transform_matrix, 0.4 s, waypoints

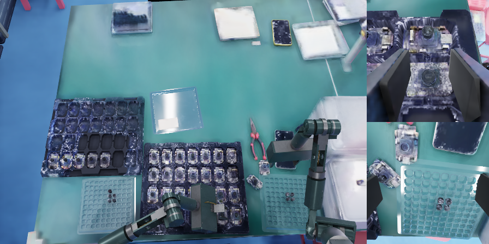R 426 -414 131, -1 1 -100, 3 -100 -1, 80. L 269 -184 61, -3 -65 -76, -100 5 0, 31. Camera 31 -48 1245, 46 -1 -89, -5 -100 -2
right matrix: 1.000 0.027 -0.013 0.426 0.027 -1.000 0.006 -0.414 -0.013 -0.006 -1.000 0.131; gripper: 0.080
left matrix: -0.039 -0.999 -0.032 0.269 -0.756 0.050 -0.653 -0.184 0.653 -0.002 -0.757 0.061; gripper: 0.031

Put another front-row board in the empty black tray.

right matrix: 1.000 0.027 -0.013 0.426 0.027 -1.000 0.005 -0.414 -0.013 -0.006 -1.000 0.131
left matrix: -0.035 -0.999 -0.031 0.270 -0.766 0.047 -0.641 -0.181 0.642 0.001 -0.767 0.038; gripper: 0.030
